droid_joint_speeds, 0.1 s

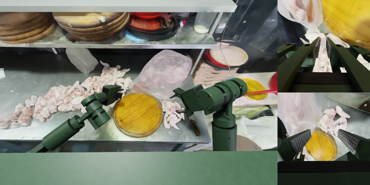R joints 115 -120 65 108 -16 -117 -97, 457 -194 137, 37 21 -91, -79 -45 -43, 74. L joints -98 -95 146 -98 22 71 53, 600 112 55, 64 -24 -73, -68 25 -69, 16. Torso joints 322. Base. Head 0 55. Camera 113 1 742, 57 0 -82, -1 -100 0

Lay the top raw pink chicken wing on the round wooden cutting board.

[0.00, 0.00, 0.00, 0.00, 0.00, 0.00, 0.00, 0.13, 0.03, -0.09, 0.10, -0.03, 0.08, 0.11, -0.05, 1.00, 0.000, 0.000, 0.000, 0.00, 0.00, 0.00]
